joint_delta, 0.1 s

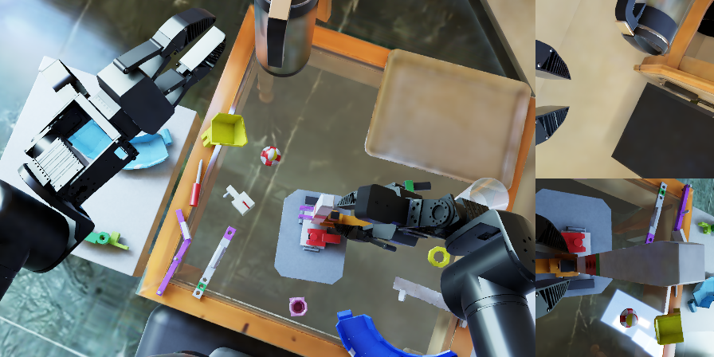R joints -13 -18 33 -63 31 -7 61, 330 -68 102, -8 58 -81, 99 15 1, 28. L joints 24 23 1 -114 133 19 2, 444 179 429, 89 -45 1, 17 36 92, 29. Camera 172 16 1086, 18 6 -98, 31 -95 0

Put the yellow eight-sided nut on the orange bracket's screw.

R507500487488506500512501 L500500500500500500500501
